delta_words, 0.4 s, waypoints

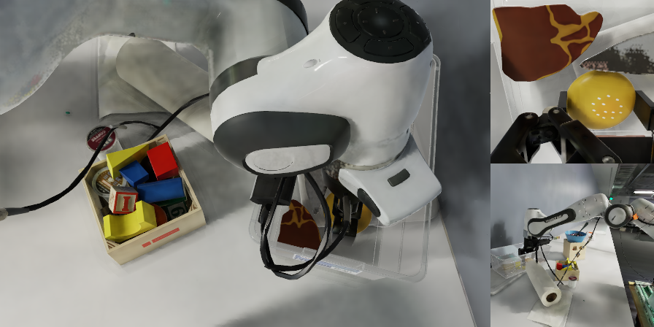R 145 546 209, 15 99 -2, 25 -2 97, 68. Camera 570, 0 89 46, 100 0 0

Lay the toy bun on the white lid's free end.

R right 1 up 5 near 1 tipright 1 close 40
